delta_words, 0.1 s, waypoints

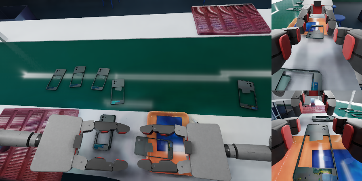R -24 564 58, -98 18 9, 9 -1 100, 106. L -97 536 55, 92 39 -4, -6 4 -100, 106. Camera 615, -8 87 49, 100 10 0

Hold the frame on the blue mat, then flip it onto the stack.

R right 1 up 4 tipright 1 L right 0 tipaway 0
